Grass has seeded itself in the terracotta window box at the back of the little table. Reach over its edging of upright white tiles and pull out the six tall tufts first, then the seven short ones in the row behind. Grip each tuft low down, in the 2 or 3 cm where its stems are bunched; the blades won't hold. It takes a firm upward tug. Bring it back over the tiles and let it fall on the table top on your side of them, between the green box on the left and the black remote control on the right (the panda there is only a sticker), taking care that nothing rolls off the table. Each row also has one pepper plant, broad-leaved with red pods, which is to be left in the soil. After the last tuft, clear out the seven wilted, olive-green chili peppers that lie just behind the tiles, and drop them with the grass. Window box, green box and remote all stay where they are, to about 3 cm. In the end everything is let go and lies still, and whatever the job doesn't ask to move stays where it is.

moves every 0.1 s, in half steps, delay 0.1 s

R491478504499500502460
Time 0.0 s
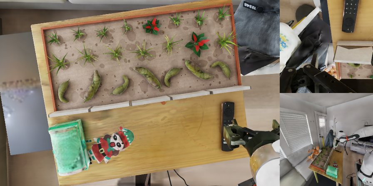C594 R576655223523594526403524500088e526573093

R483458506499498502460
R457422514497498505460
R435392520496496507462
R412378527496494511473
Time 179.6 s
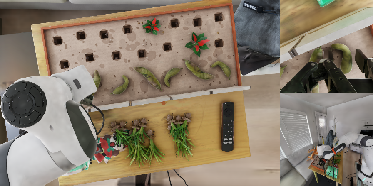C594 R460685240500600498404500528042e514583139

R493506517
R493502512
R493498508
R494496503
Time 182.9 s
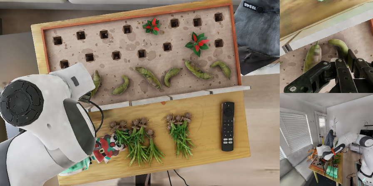C594 R460686242500600500404500526013e513584140

hold
hold
R497478501
R499456502
R501416498
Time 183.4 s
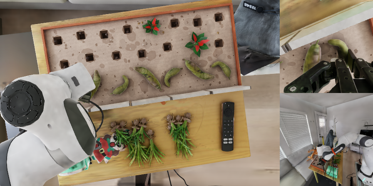C594 R459685243500600501404500526013e513583140

R505382491
R516362472
R526354455
R542390436494498499490
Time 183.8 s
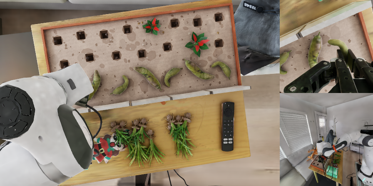C594 R460671242499600502404499528013e514581134

R553428422494498499490
R556462417494496499490
R563488409495496497490
R564498403495496497490
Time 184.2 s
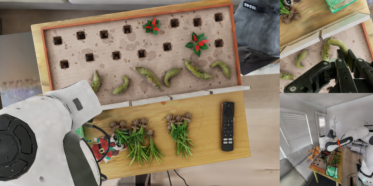C594 R466658234499600502404499529013e516576123

R565500401495496497490
R565506401
R564512403
R561516408
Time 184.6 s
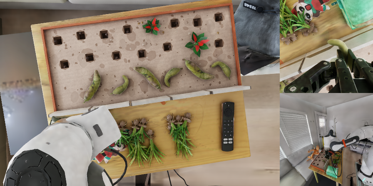C594 R474658223500600500404500529013e517574112

R556534417
R550550427502498501490
R546560434
R535572449
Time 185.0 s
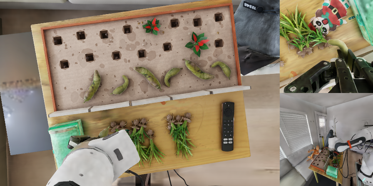C594 R482662211501600499404501530013e519573099

R526572464
R517566475
R510556483
R506540490
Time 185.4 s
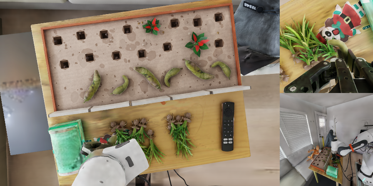C594 R487675204501600499405501531013e519573093

R503530495
R498522499
R497520501
R496518502
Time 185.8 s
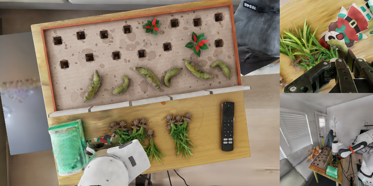C594 R488680202501600500405501531013e519573093

R495518504
R494520503
R493520505
R493516505499494502490
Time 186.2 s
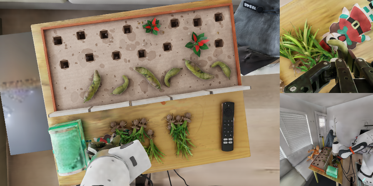C594 R489683202501600501405501531013e519573093

R491512507499494502490
R490508508499494502490
R490504508499494502490
R490504508499494502490
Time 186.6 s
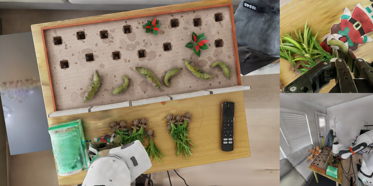C594 R489684202501600501405501531013e519573093

R489504507497494501490
R490504508
R490502508
R492498509
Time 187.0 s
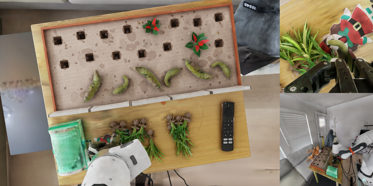C594 R489685202501600500404501529013e519573094

R496496507
R498496503
hold
R502498497
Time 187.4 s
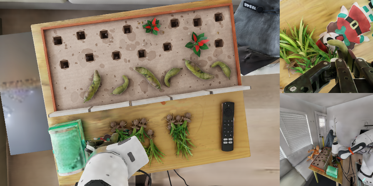C594 R487685203500600500404500528013e519573096

R503498495
R503498495
R503498495
R503498495
R503498495
R500498496
R502498497
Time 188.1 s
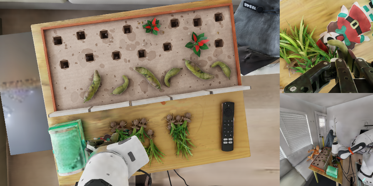C594 R488685203500600500404500528013e519573096

hold
hold
hold
R501498498502500501535
R501498498502500501535
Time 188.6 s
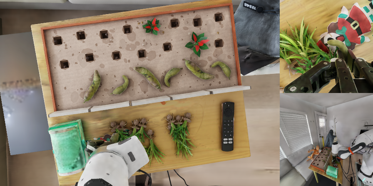C594 R488685203501600500404501528013e519573096

R501498498502500501534
R501500498500500500525
R501500498500500500515
R501502498500500500505
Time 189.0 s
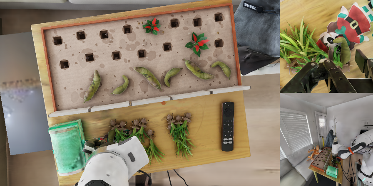C594 R488684203500600500404500529045e519573095

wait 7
R501478503
R500456504500502500500
R494418522500508500500
R487386541500514500500
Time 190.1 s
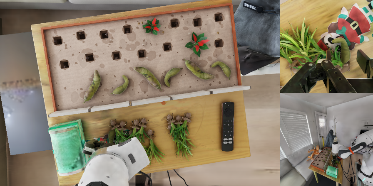C594 R488682202501600500404501529047e519573095

R480392565500518500500
R474412580500520500500
R473438589498522499500
R469468600496522500500
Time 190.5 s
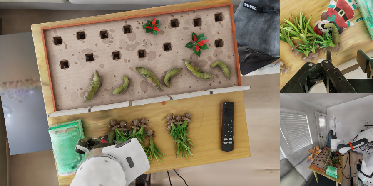C594 R486666209499600502406499534047e519573095

R469488612495522497500
R468498618493522496500
R468506618494520494500
R469508612496518495500
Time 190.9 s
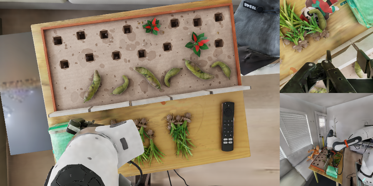C594 R482662221498600502410497543047e518573106

R473508602496516495500
R476508588496514495500
R482506570496512495500
R485506561496510495500
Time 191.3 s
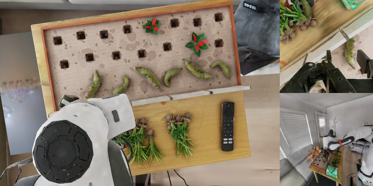C594 R478662232498600501412498548047e518575118

R487506553499510495500
R489506547499508495500
R489506542499508495500
R489508538499508495500
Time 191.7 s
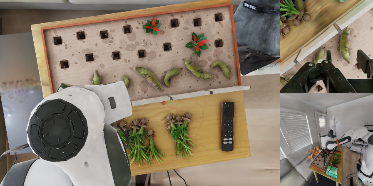C594 R477662238498600501413498550047e518576124

R489508538499508495500
R489508538499508495500
R491508534499506495500
R493510528499506495500
